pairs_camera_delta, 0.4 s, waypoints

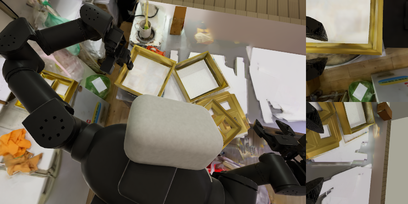R 551 83 701, 6 -66 75, 100 4 -5, 92. L -155 -200 824, 0 22 97, -91 -40 9, 35. Camera 911, 0 -21 -98

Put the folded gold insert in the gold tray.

L: position x=+1 y=-30 z=-116 rotation rx=+0.9 ry=+0.5 rz=-0.2 grip=+1
